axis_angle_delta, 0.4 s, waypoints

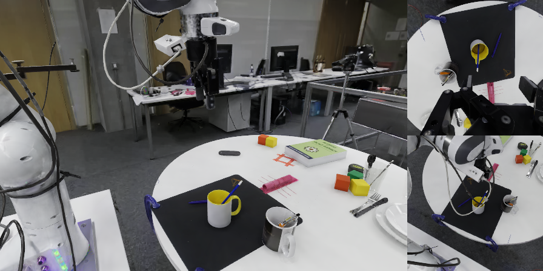R 423 -63 426, 10 8 -99, 10 99 9, 75. Camera 144 -610 577, 41 83 -37, 89 -45 -1

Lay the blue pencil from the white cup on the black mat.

position: 4.9 0.5 -15.4; rotation: -0.41 -0.73 -0.54 12.9; gripper: 4.9
